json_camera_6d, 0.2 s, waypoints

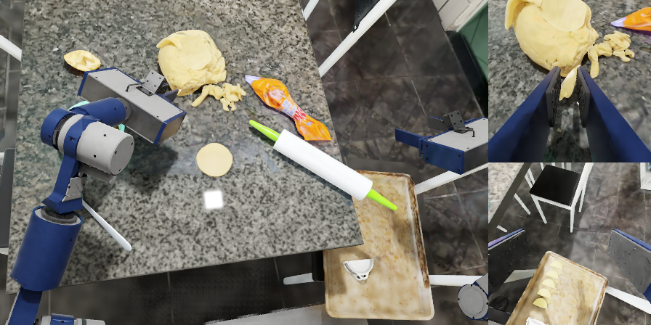R 379 -73 767, -35 -29 89, 91 -32 25, 84. L -155 -142 715, 24 -33 91, 84 54 -2, 16. Camera 695, 13 -36 -92
{"right": {"position": [0.379, -0.073, 0.767], "rotation": [-0.214, -0.899, -0.383, 0.912, -0.325, 0.252], "gripper": 0.084}, "left": {"position": [-0.155, -0.142, 0.715], "rotation": [0.483, -0.774, -0.410, 0.842, 0.538, -0.024], "gripper": 0.016}}

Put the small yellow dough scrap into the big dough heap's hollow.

{"right": {"position": [0.380, -0.075, 0.766], "rotation": [-0.213, -0.898, -0.385, 0.913, -0.323, 0.248], "gripper": 0.084}, "left": {"position": [-0.153, -0.147, 0.705], "rotation": [0.412, -0.811, -0.416, 0.901, 0.431, 0.050], "gripper": 0.012}}
